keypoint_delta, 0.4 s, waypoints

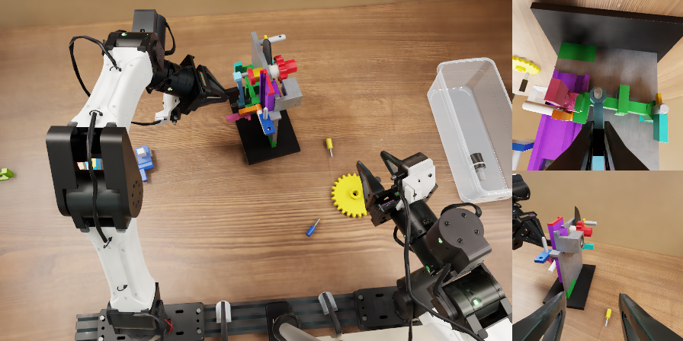R 193 650 272, -42 14 90, 90 0 43, 43. L -74 741 461, 72 69 12, -28 13 95, 10. Camera 891, -1 93 37, 100 1 0

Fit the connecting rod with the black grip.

R500500500496500498505500502 L512499505501500494498501502
